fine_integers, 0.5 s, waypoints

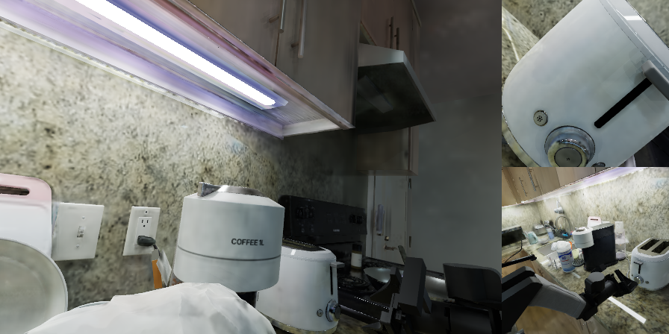R 587 -59 90, 99 -6 -12, 4 -71 71, 68. Camera 398 542 295, 70 -70 15, -71 -69 11
58696,-5888,8967,18758,7194,16301,6838

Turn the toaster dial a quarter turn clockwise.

66355,-5536,8181,18142,6750,16721,6865
